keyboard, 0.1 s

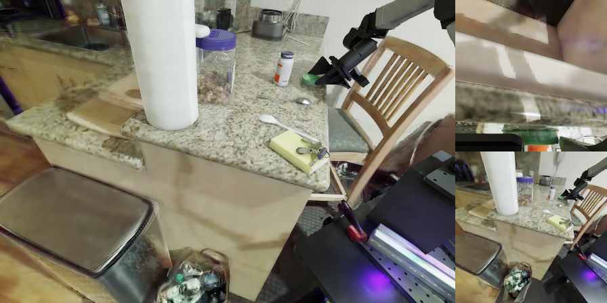R 332 309 769, -63 77 -5, 7 -1 -100, 74. Camera 328, 4 67 74, 100 -6 0

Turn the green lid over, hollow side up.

> x5
